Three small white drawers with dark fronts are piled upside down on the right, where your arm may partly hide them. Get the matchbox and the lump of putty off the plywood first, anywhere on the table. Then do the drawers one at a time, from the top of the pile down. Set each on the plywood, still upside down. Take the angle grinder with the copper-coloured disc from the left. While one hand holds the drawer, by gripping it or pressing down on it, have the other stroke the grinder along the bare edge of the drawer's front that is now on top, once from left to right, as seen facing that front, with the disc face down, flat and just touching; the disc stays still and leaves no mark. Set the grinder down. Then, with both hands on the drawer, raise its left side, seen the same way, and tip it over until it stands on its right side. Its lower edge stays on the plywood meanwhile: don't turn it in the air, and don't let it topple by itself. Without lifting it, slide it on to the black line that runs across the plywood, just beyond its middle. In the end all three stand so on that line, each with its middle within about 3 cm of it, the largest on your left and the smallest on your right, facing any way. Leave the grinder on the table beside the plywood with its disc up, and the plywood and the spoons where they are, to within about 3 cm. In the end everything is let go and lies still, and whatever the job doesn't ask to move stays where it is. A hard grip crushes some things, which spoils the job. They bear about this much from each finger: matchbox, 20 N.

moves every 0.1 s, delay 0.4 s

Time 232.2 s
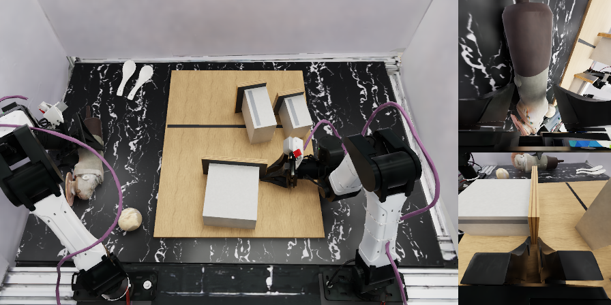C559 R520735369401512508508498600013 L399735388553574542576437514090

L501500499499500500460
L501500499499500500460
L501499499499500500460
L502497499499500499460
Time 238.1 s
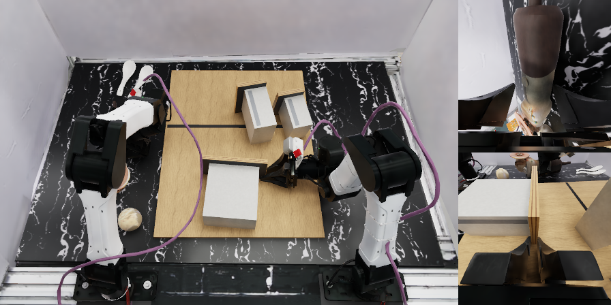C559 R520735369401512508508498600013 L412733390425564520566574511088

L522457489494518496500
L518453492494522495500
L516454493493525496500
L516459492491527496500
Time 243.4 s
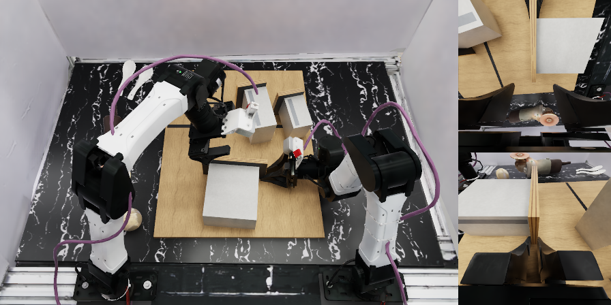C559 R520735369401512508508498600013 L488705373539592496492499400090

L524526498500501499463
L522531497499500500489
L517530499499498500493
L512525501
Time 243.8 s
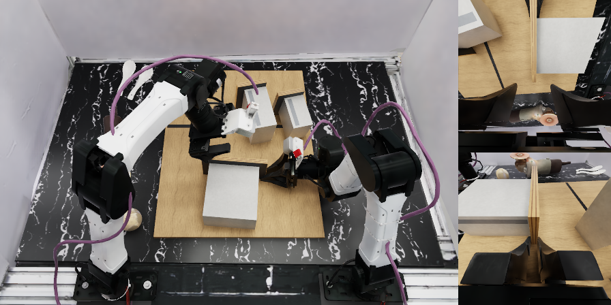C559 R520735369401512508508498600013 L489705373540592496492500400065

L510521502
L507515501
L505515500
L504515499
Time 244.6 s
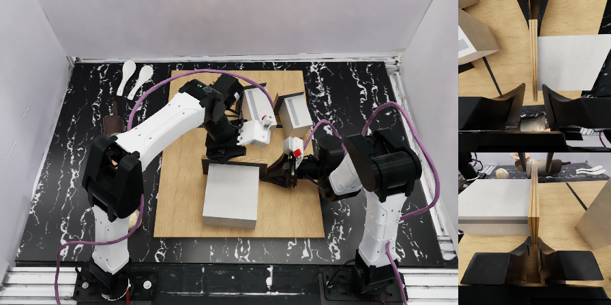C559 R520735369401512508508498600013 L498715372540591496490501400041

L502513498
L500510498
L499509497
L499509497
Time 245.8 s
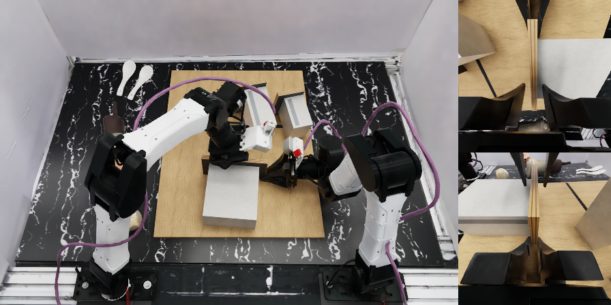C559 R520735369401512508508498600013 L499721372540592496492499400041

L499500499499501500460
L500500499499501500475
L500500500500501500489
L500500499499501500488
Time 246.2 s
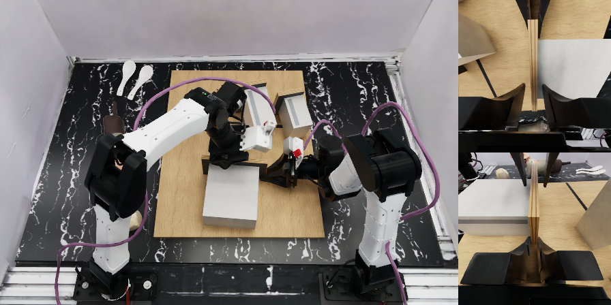C559 R520735369401512508508498600013 L499721372540592496492500400033

L500499499499501500488
R500500497497499499500 L501496502501501495490
R500500495495499497500 L503494504502501490490
R499492494495499496500 L499490504503502484490
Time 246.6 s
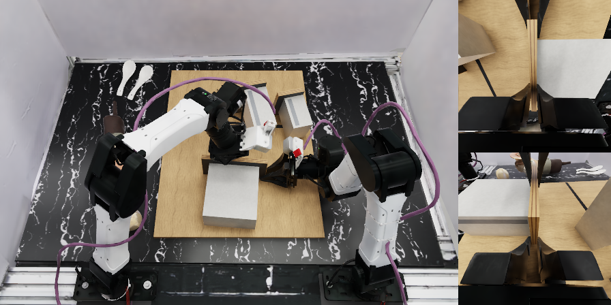C559 R520735369401512508508499600013 L499721372540592496492499400013

R497484494495500495500 L496486503504503478490
R495479494497500495500 L492485502504504474490
R492477494498500495500 L489485502504504474490
R490479495498500495500 L488486501504504475490
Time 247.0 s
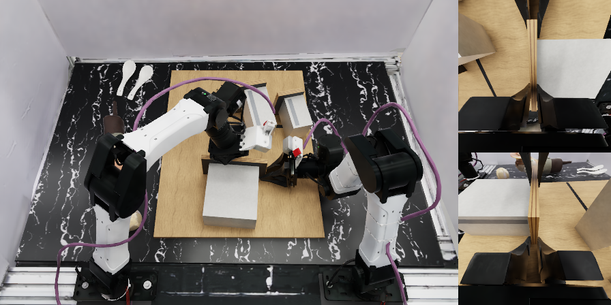C559 R520735370401514507507499600013 L499721372541591496492500400013

R488481495498500495500 L487488501504504476490
R486482495499499495500 L486489500504504476490
R485483495499500494500 L485489500504504476490
R483485496498500494500 L484490499504504476490
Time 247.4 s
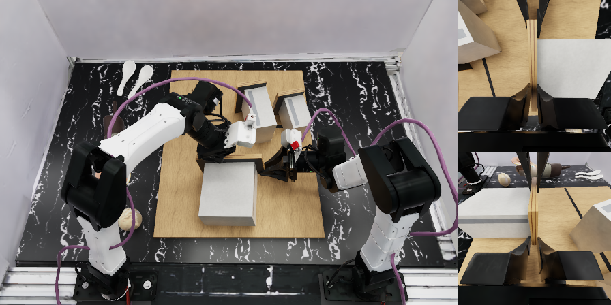C559 R519726369402517507507497600013 L495717372559581498493502400013

R483486496498500494500 L483491499504504476490
R482488496499500494500 L483493498504504477490
R482491496499500494500 L484494498504503479490
R486497496499500495500 L487495497505503483490
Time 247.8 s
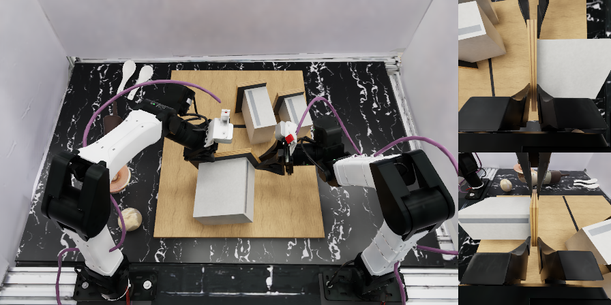C559 R515717369402519507505493600013 L490714371575566498493505400013

R488500497499500496500 L489496497504502487490
R490502497499500496500 L490497497504502489490
R491502498500500496500 L491497498503501490490
R491503499500500496500 L491498497503501491490
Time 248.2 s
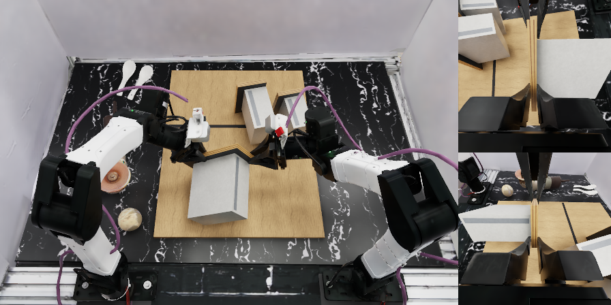C559 R509710369403522506504492600013 L485713371587549498494506400013

R492503499500500497500 L492499498502500493490
R492503499501500497500 L492499498502500494490
R492503500 L492500498502500495490
R492503500502501498500 L492500498501500496490
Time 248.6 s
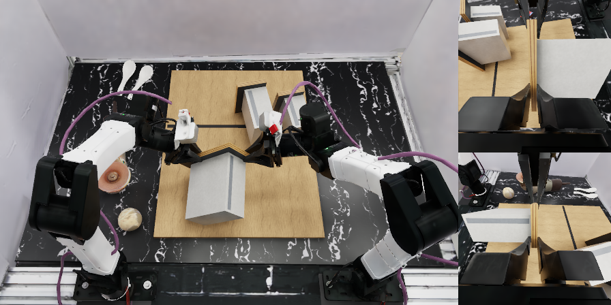C559 R506707368403524505503491600013 L482712371591541498494508400013

R494503500 L493500498501500497490
R496504500 L495500498
R497504500 L496500499
R497505500 L496500499
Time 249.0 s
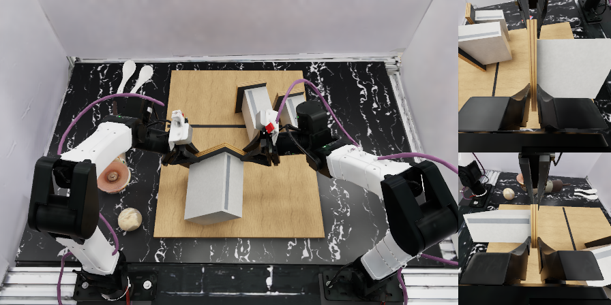C559 R504705368403524504502491600013 L481712371593537498495509401013

R497505500 L496500499
R497505500 L496500499
R499505501 L498500499
R500506500
R501506500
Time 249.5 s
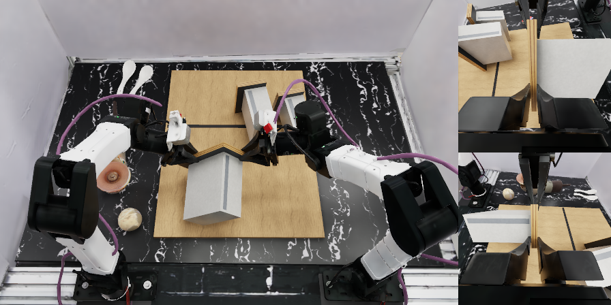C559 R504705368403525505502490599013 L480712371593536498495509401013

R501506501
R501506500
R501506500
R501506500
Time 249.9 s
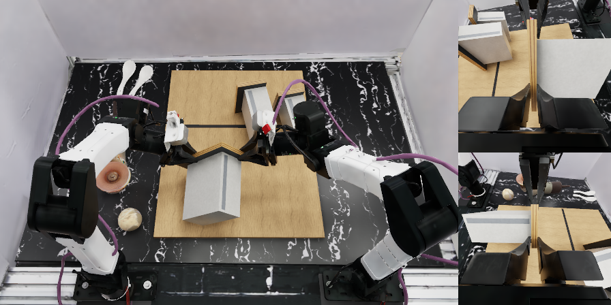C559 R503705368403525505502488599013 L479712371594535499495509401013

R501509497496501494490 L497501498500501500514
R500512494494501489490 L495502496499501500500
R495510493493501484490 L490503496499501500496
R492509491493501479490 L488502498498499500487
R489507491494502477490 L487503499498498499491
R489507492494502476490 L487503499
R489509493495501476490 L487504498498498499500
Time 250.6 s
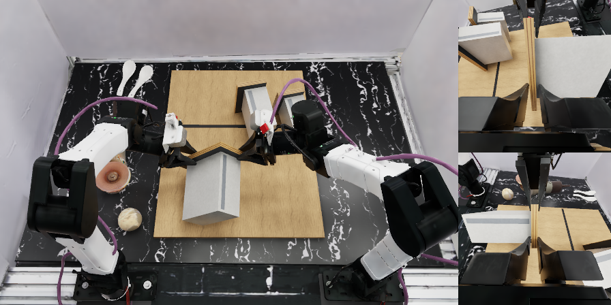C559 R502704368404527505502488599013 L478713370594535498494511401023

R488509494495501477490 L487504499
R489510493495501477490 L488505499498498499500
R489511493495501477490 L489505500
R489511493495501476490 L489506500499498499500
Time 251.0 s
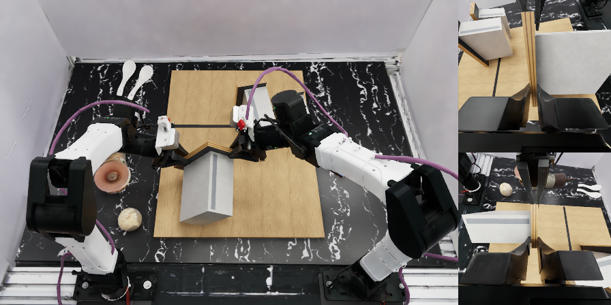C559 R496701368410543506500487599013 L473714370594535500496513401014

R489512493495501476490 L489506500
R490513493495501476490 L489506501500498499500
R492514493495501476490 L489506502500498499500
R492514493495501476490 L490507502500497499500
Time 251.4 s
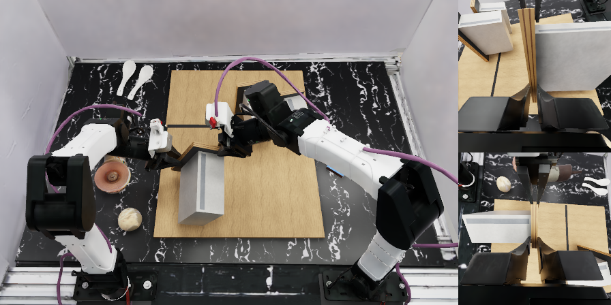C559 R488699367418558506498486599013 L469716370594535502498513401013

R492513493495501476490 L490507503499497499500
R493513494496501478490 L492506503499497499500
R496512495496502482490 L494505503
R501511496496502486490 L496503503
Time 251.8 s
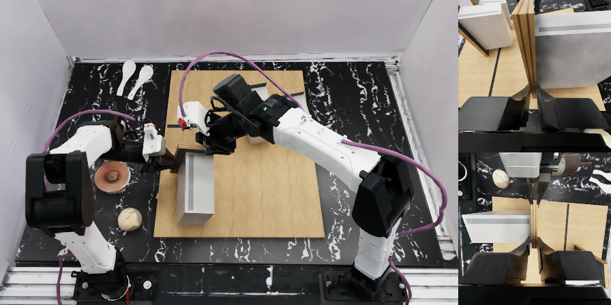C559 R481697367430571506495486599013 L465719370594535504499514401014

R503510497496502490490 L498501504
R503508498497502492490 L499500504
R503507499497502494490 L499499504
R501506501498502495490 L499499504498498498500
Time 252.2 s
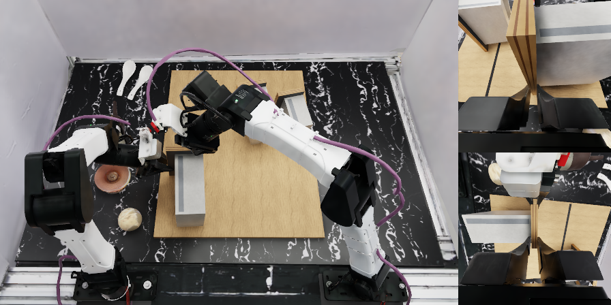C559 R474698366442581506492486599013 L462722369594535507502514401014

R500505502498502496490 L499499504
R498504503499502497490 L499499504498498498500
R499504503499502498490 L500498504
R500504503 L500498504
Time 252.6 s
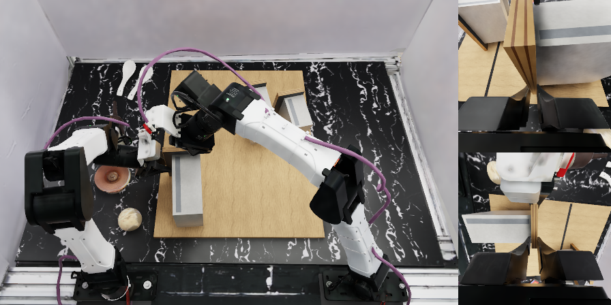C559 R472698366445583507491486599013 L461723369594535507502515401014

R501504503 L500498504
R501504503 L500497504
R501504503 L500497503
R501504503 L500498503
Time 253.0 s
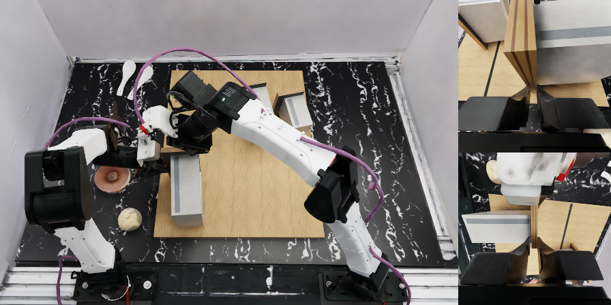C559 R471698366447584507491486599013 L461723369594535507502515401014

R501504503 L500497503
R501503503 L501497503
R501503502 L501497503
R501503502 L501497503
R500503501 L501497502
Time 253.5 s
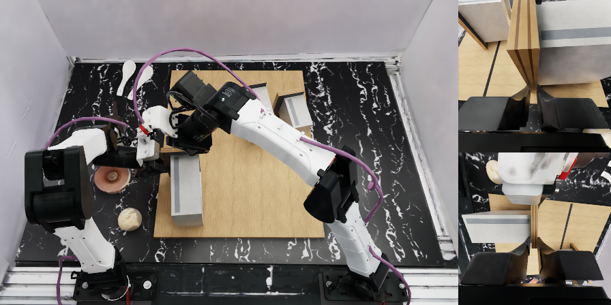C559 R471698366447584507490486599013 L461723369594534507503513401014

R500503501 L501497502
R500503500 L501497502
R500503500 L501498502
R500503500 L501498502
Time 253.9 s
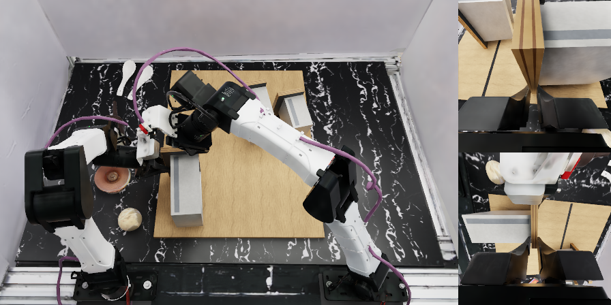C559 R471698366447585507491487599013 L461723370594533508504512401013

R500503500 L501498502
R500503500 L501498501
R500503499 L500498501
R500503499 L500498501
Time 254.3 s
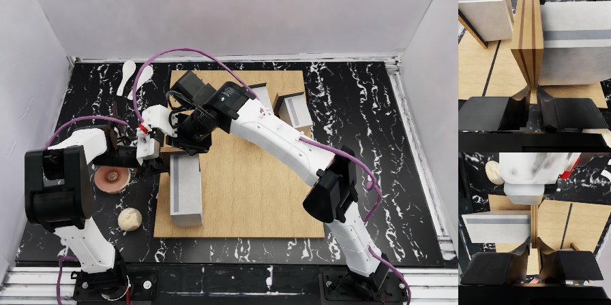C559 R471698366447585507492487599013 L461723370594533508504512401013

R500503499 L500498501
R501503499 L501498501
R501503499
R501503499
R501503498
R501503498
R501503499
R511492498499506504533 L500502500501500500495
R521482496499513508533 L500505500501500500495
R532472493500519513529 L500505500500500500495
R500500500500500500500 L500500500
R500500500500500500500 L500500500500500500490
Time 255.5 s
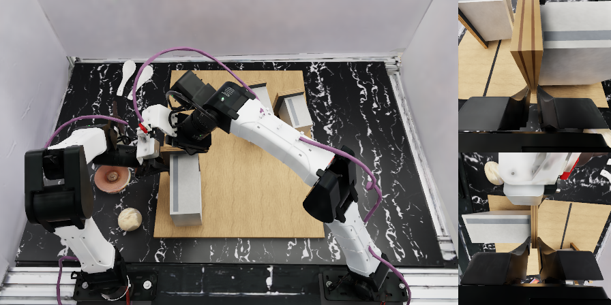C559 R471698367447584508492486599014 L461723370594534508504512401013

R480502509501496498500
R484501509501496498500
R494505501500498497500
R495508499500499496500
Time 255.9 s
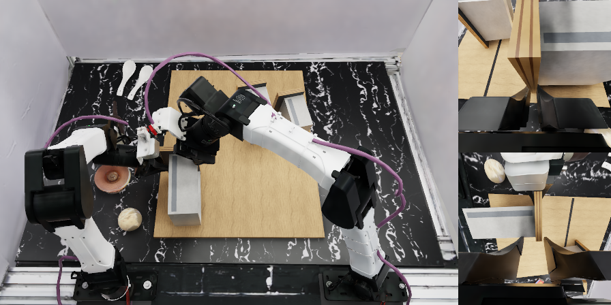C559 R475699365445583510498487599045 L461723371594534508504513401013

R495507499500499497500
R496507499500499497500
R499508498500499496500
R510497494500503498500 L501502498
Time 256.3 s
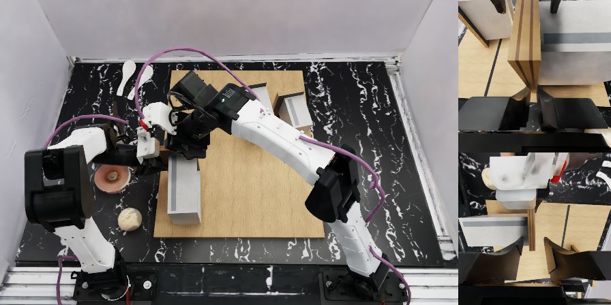C559 R469699369444582509496486599045 L460723371593535508504513401013

R520486491500507499500 L502503497500500498490
R527479488500510500500 L502505496
R538472486499516504500 L502505496
R546465486499520508500 L502505496
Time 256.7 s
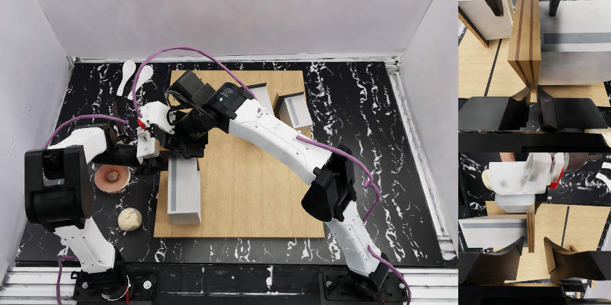C559 R468699369444582509495486599045 L460723371593535508504513401013

R538464489501518509500 L502505496
R536462494503519513500 L504501503
R533460500506520518500 L505498509
R532463500506519517500 L505496512500499498490
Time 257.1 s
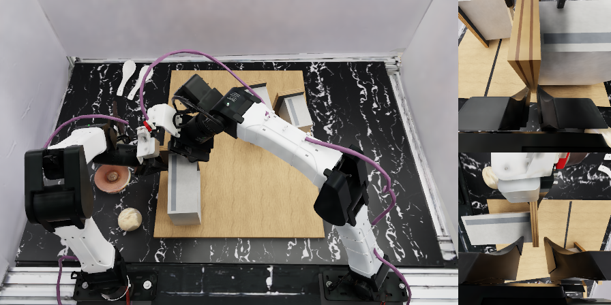C559 R474700366444582511501488599045 L460723371593535508504513401013

R533454501508520520500 L507493521500498498490
R530449502510521522500 L508489529500497498490
R528456501508519520500 L507488530500497498490
R532456500508520519500 L507489533499497498490
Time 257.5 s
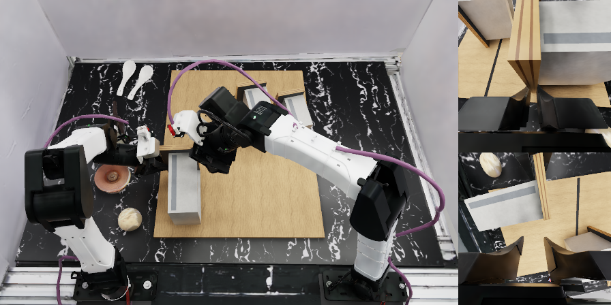C559 R487701360445582516517492598045 L461723372593535509504513401013

R533456501508521520500 L507492532497496498490
R531462500507519518500 L507494526495496497490
R535460498507520519500 L508495527495496497490
R536459499507521520500 L508494529496496498490
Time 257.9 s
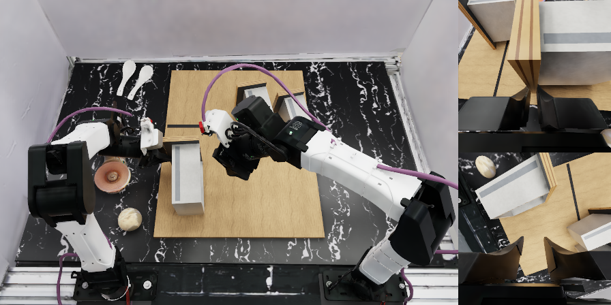C559 R498697358440575527533493594045 L462722379593534511506516401013

R533464499507519518500 L508493528496496498490
R521466501506515514500 L508492532497496498490
R508468504506509511500 L508492535497495498490
R501474506505506508500 L509493541497495499490
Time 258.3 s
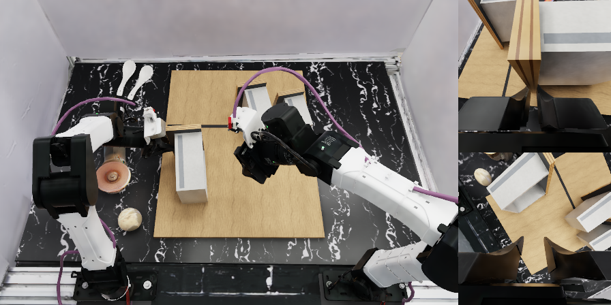C559 R509694356438568538549495587045 L463722387593534513508516402013

R501477505505504507500 L509493543497494499490
R501477505505504506500 L509493544497494499490
R501478505505504506500 L509492544497494499490
R501479504505503506500 L509494545498493499490
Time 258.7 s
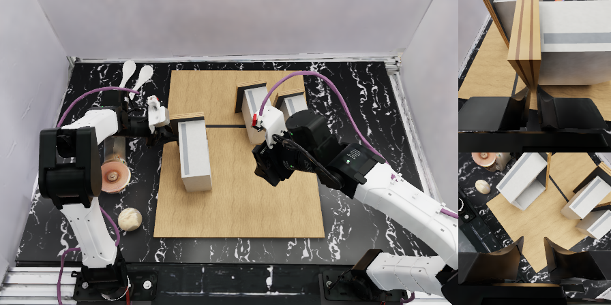C559 R515691355437563546558498581045 L465722396593532515511515402013

R501480504505503505500 L509496546498493500490
R501484503504502504500 L508497543499493500490
R500490502502501502500 L507498541499494501490
R499495501 L505500535499494501490
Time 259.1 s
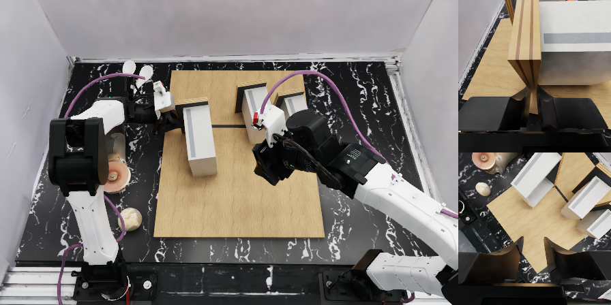C559 R515690355437561548560499580045 L468723408593531518514514402013

R499497501 L502500526499494501490
L501502522499494502490
L501503520499494502490
R500503500 L502503522499495502490
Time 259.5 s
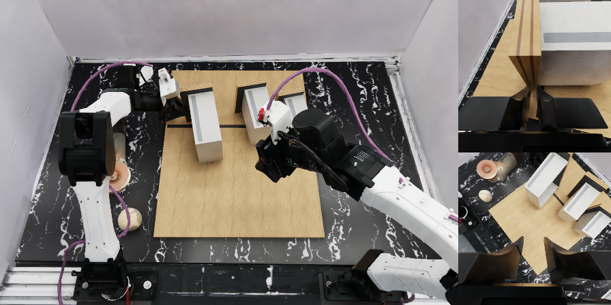C559 R516686356436557551562499579045 L470723419593530520517513402013

R500503500 L502504521500495503490
R500503500 L501505520500495503490
R500503500 L501506518499494503490
R500504499 L501506518499494503490
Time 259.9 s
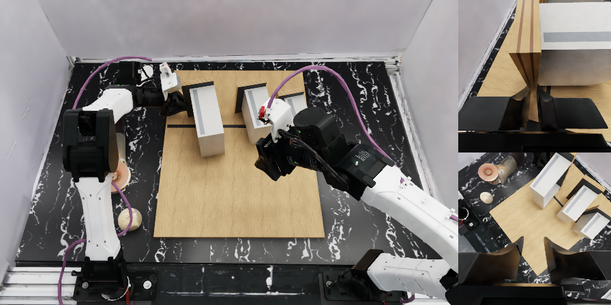C559 R515685356435556552562499578045 L471723424593529521519512403013

R500503499 L501507518499494503490
R500502499 L500507515499494504490
R501502499 L500507513499495504490
R500502499 L499507511499495504490
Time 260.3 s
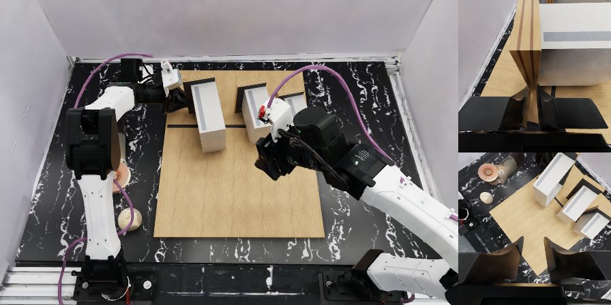C559 R515685356436556552562499578045 L471723427593528522519513403013

L499507511499495504490
L499507510499495504490
L499507509499495504490
L499507509499495504490
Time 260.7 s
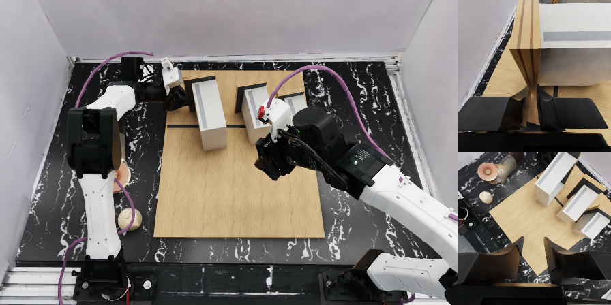C559 R515685356436556552562499578045 L472723428593528522520512403013

L498507508499495504490
L497507506500496503490
L497507504500497502490
L496506502
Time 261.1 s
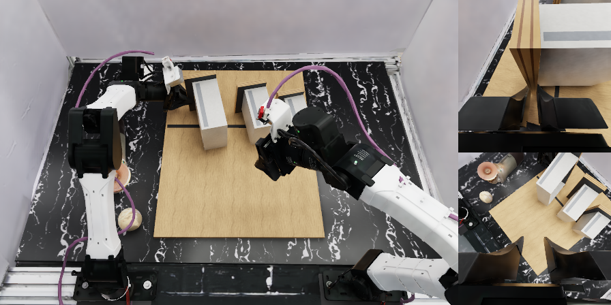C559 R515685356436557552562499578045 L472723429593528523520512403013

L497506501
L497506500
L497506499
L497506499
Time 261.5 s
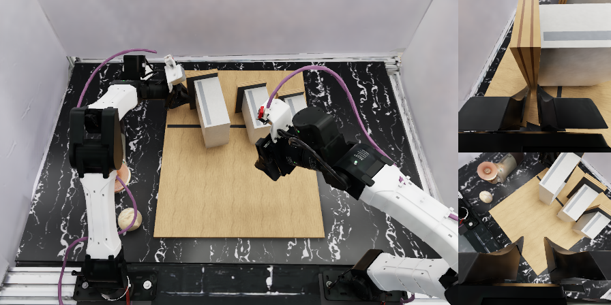C559 R515685356436557552562499578045 L472723431592530525523513403013

L497506499
L498506499
L498506499
L499506498
L499506498
L499506498
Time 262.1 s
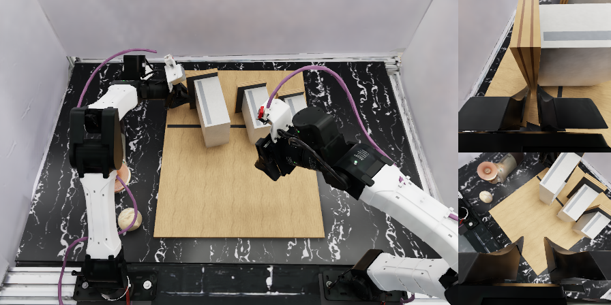C559 R515685356436557552562499578045 L472723431592530526523513404013

L499506498
L499500498499500501538
L499495498499500501538
L500494497499501501533
L502491495
L492489491499503498500
L481487488499503498500
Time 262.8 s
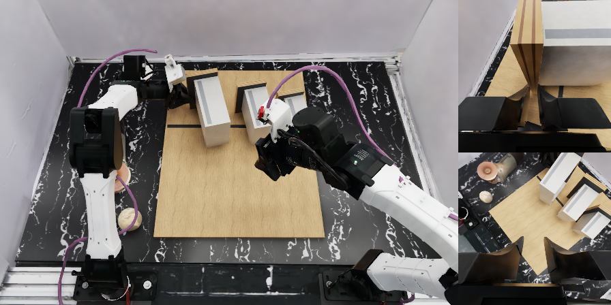C559 R515685356436557552562499578045 L472724432591531527524513404032

L473473482499503497500
L466460477499503497500
L469438470500504496500
L484435472502506495500
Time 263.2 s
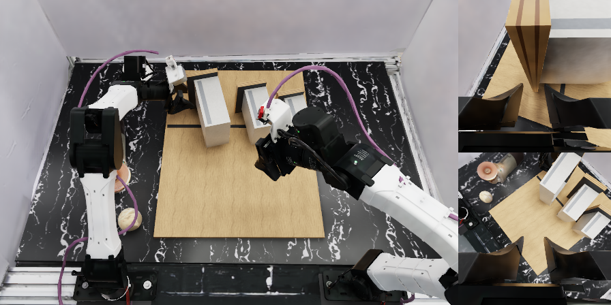C559 R515685356436557552562499578045 L471725432590534528525514404050

L491418470505507493500
L500428477506507493500
L496422473505506492500
L490415470504505492500
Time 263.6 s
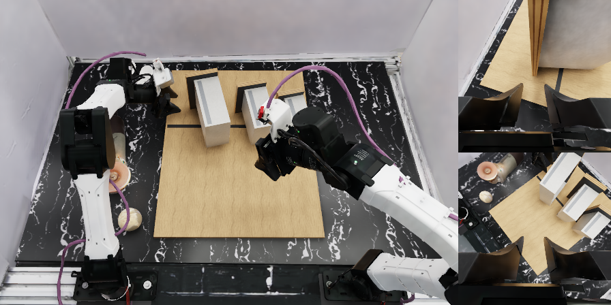C559 R515685356436557552562499578045 L460726429588538529528509404050

L492423473504505492500
L496433479505505492500
L503449482504505492500
L507461484503505492500
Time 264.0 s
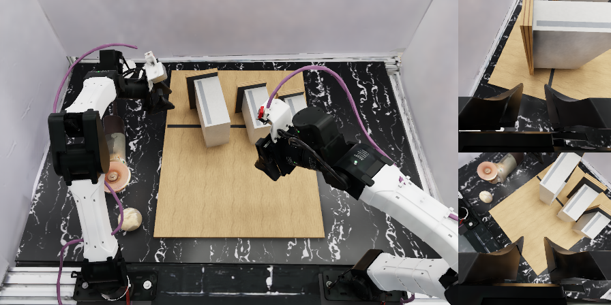C559 R515685356436557552562499578045 L457715424588539528526510404050

L507463486503505492500
L506462487504505492500
L506463489504504493500
L505468492504503494500
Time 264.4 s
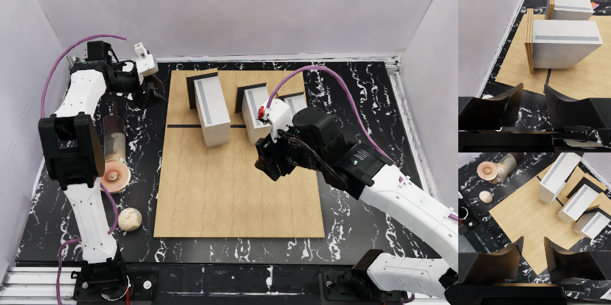C559 R515685356436557552562499578045 L454707421588538528526511404050

L503478495503502495500
L502492497501502496500
L500504500
L499508501
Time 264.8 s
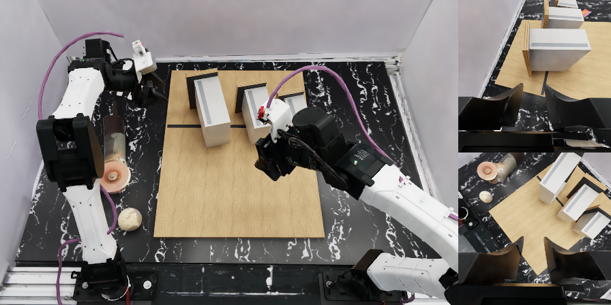C559 R515685356436557552562499578045 L455701419590535527524511404050

L499509502
L500509502
L500509503
L500509503
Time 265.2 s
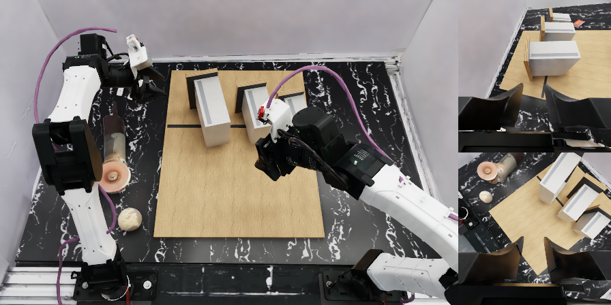C559 R515685356436557552562499578045 L456695418592531526523514404050

L500509503
L500507502
L500504502
hold
hold
